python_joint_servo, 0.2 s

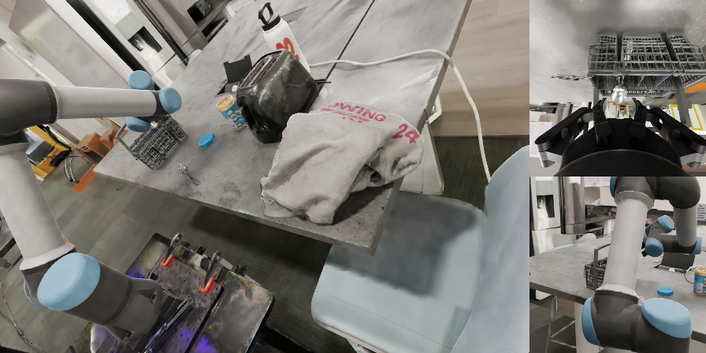R joints -164 -55 96 -157 -40 123, 586 502 166, 7 81 -58, -100 8 0, 51. Camera 134 -720 501, 39 70 -60, 47 -71 -52
arm.servo_j([-2.864, -0.967, 1.671, -2.738, -0.700, 2.153])
arm.gripper.move(0.051)

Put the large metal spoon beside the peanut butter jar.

arm.servo_j([-2.844, -0.935, 1.652, -2.771, -0.709, 2.180])
